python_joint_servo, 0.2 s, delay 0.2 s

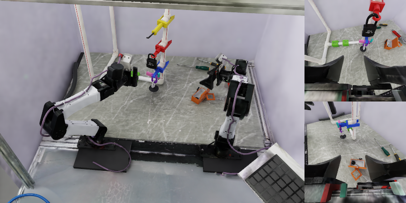R joints -12 80 48 -4 -71 -35, 342 -223 194, 46 87 -19, 88 -47 0, 87. L joints -38 45 38 -10 -22 -7, 269 163 244, 93 -27 -26, -27 -96 0, 69. Camera -740 -45 1165, 67 7 -74, 9 -100 -1
right.servo_j([-0.217, 1.404, 0.834, -0.074, -1.240, -0.614])
right.gripper.move(0.087)
left.servo_j([-0.668, 0.792, 0.670, -0.172, -0.385, -0.114])
left.gripper.move(0.069)

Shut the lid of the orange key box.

right.servo_j([-0.370, 1.505, 0.661, 0.099, -1.379, -0.723])
left.servo_j([-0.534, 0.747, 0.758, -0.478, -0.248, -0.127])
